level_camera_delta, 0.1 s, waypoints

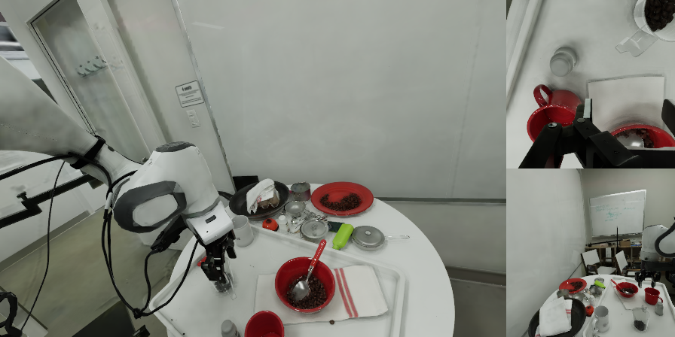R -166 416 372, 1 100 3, 22 -3 98, 65. Camera 597, -10 39 91, 97 24 0

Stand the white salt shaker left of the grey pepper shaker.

R547525578497501501506
